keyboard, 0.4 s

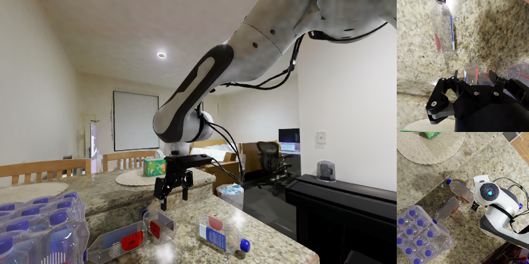R -85 240 483, -3 100 1, -66 -2 -75, 88. Camera 363, 0 -2 100, 100 2 0

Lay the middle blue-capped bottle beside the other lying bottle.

> a10 f1 w1
